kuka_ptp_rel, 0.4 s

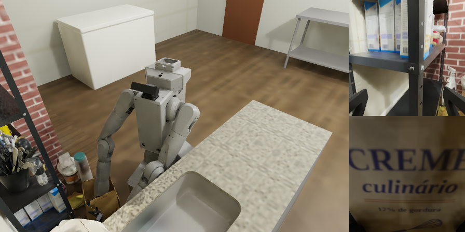R joints -28 -26 90 28 -31 -28 23, 358 -371 -429, -12 -13 -98, 79 -62 -1, 65. L joints 41 -12 -19 -8 19 -46 72, 638 -197 -8, 14 -97 21, -99 -15 -1, 89. Torso joints -599. Base. Camera 1119 634 1402, -72 -33 -61, -42 91 0

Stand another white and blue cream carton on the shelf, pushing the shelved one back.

R: PTP_REL {A1 -0.35, A2 -2.16, A3 -0.12, A4 3.91, A5 -0.65, A6 -1.94, A7 -0.50}
R: GRIP(39.6)
